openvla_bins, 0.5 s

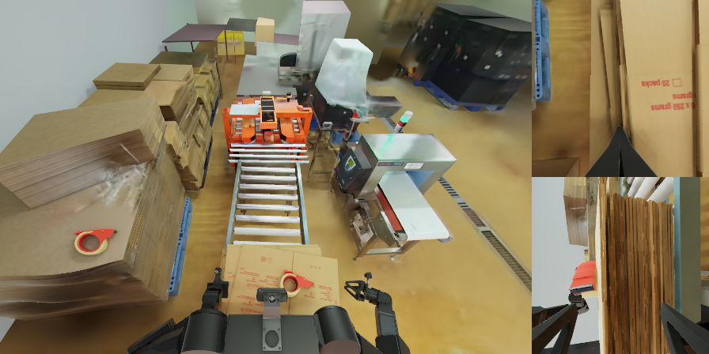R 421 563 1103, -89 -20 42, 19 66 73, 77. L -225 550 1100, 6 11 99, 100 1 -7, 0. Camera 2155, 3 -67 -74

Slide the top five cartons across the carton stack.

128 128 128 128 128 128 197 146 128 129 130 128 128 0
